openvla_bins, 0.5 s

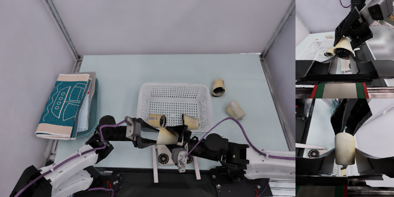R 77 149 791, -94 -16 31, 5 -95 -32, 64. L 37 147 791, 100 0 -6, -3 90 -43, 40. Camera 959, -6 -53 -84

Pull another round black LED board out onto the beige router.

127 128 127 128 127 128 64 105 128 128 127 130 130 0
